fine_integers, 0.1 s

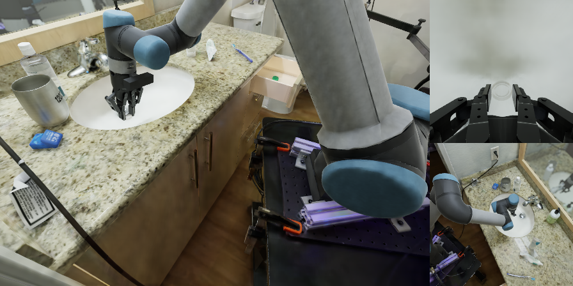R 658 -181 -82, 14 12 -98, 40 90 17, 29. Camera 297 349 372, 7 -69 -72, -99 -13 4
65847,-18072,-8218,6320,29514,2210,2919

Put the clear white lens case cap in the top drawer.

64046,-20671,-6446,6306,29481,2189,1468
